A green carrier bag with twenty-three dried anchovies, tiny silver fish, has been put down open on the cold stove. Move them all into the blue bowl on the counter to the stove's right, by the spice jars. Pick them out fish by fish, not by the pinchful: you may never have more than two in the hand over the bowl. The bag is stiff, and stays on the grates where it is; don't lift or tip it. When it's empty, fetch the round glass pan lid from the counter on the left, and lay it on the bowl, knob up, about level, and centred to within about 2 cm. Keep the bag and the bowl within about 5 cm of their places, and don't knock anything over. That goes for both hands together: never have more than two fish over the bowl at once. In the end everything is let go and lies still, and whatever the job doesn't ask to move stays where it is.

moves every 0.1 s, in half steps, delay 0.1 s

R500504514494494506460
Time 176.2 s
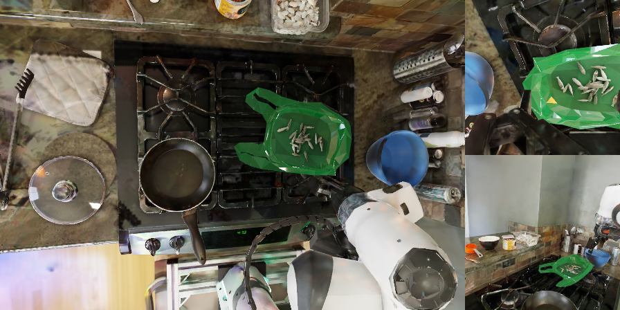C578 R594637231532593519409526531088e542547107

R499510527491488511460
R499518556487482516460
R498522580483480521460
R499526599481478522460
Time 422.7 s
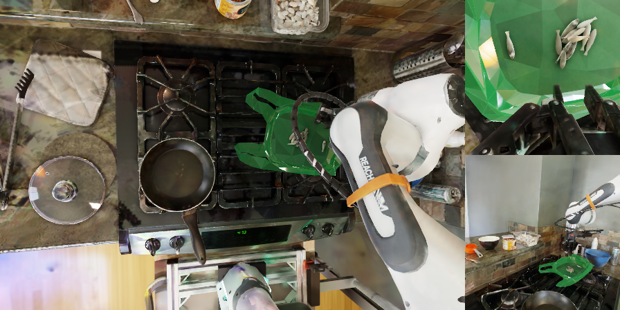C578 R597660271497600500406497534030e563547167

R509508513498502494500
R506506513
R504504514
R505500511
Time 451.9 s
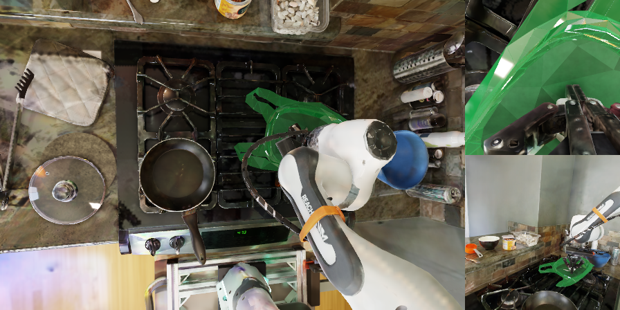C578 R582678255499600499450500586003e558544161

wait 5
R499492498
R499482498
R500460500
R500440500
R502414506
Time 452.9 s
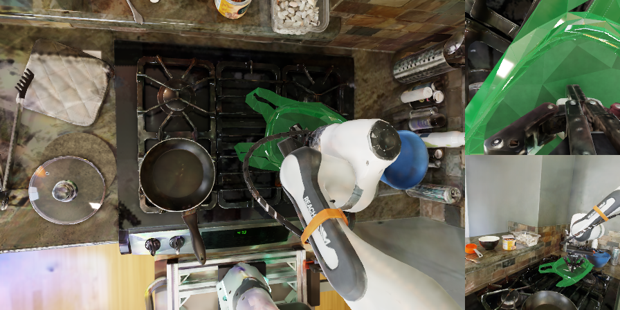C578 R582675254499600499450500586003e558543159

R501398509
R503398519
R503404527
R503438522
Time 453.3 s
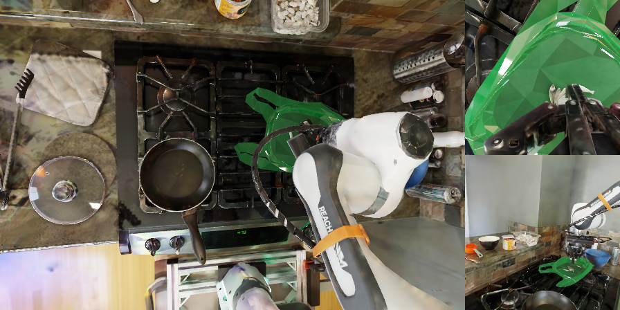C578 R582660256499600499450500586003e556542152

R501472516
R501496509
R502508506
R502508506
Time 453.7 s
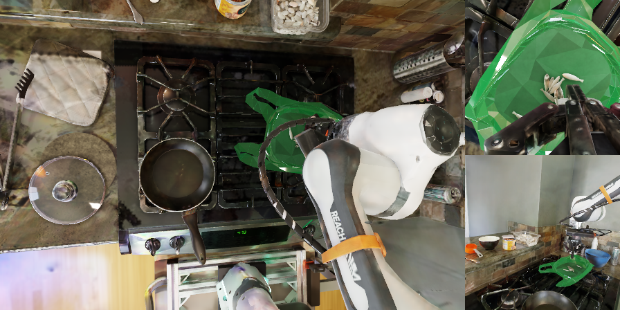C578 R582653258499600500449500586003e555541150

R502508506
R502508506
R503508508
R503506508
R502502506
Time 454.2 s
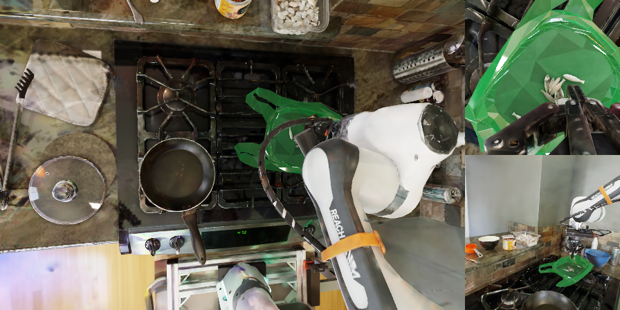C578 R582654258499600499449500586003e555541151

R502500506
hold
hold
hold
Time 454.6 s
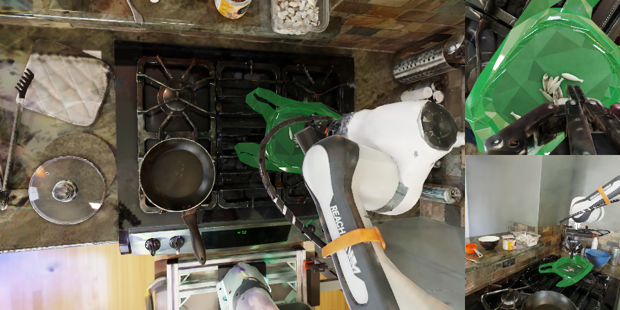C578 R582654259499600499449500586003e556542152

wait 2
R514498496502494499497
R529498493502490499497
R557494488502484499497
R581492484502482499497
R596492482502480499497
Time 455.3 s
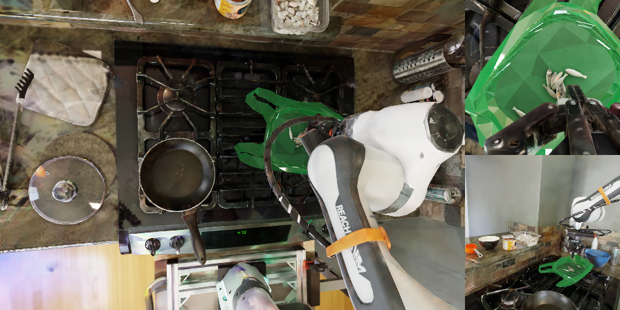C578 R586654258499600500446500584003e556542152

R600492481499478498497
R600494481499478498497
R598496480499476498497
R598498480497476499497
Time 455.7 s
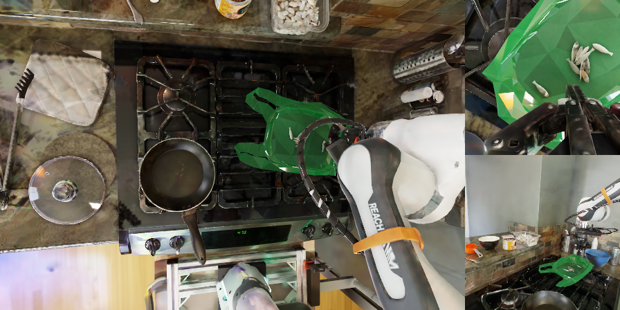C578 R601653255499600501439499580003e558542152

R598500480496476498497
R598500480496478498497
R598500480496478498497
R598500480497478499497
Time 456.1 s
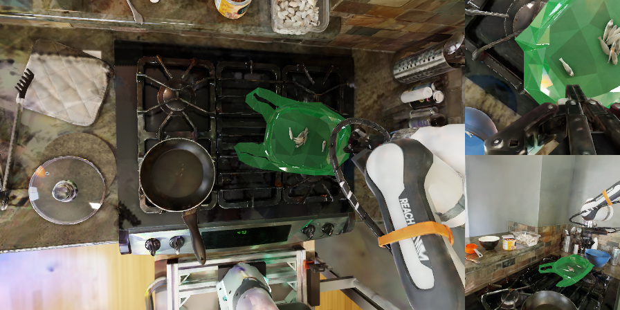C578 R615653253499600501432499573003e561543154

R599500482496476501497
R599500482496476501497
R598500485496478501497
R596500486497478499497
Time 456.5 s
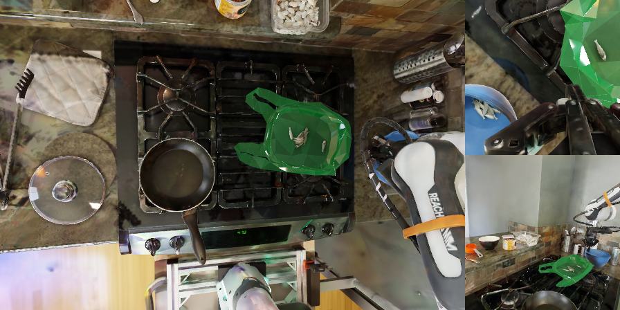C578 R630652249500600501425499567003e565544157

R596500486498478501497
R596500486498478501497
R596500486498478501497
R595500487498478501497
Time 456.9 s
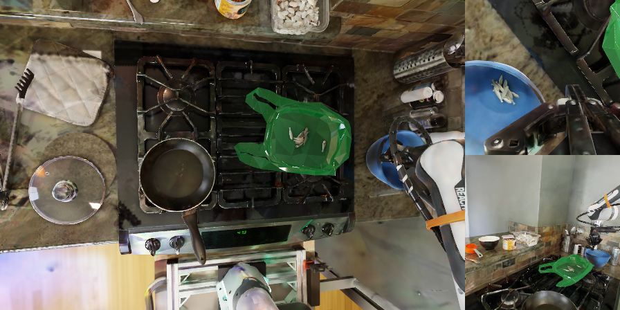C578 R645652246501600500419500559003e570546161

R595500487498478504497
R594506490498478504497
R597510490499478503497
R595524492499478503497
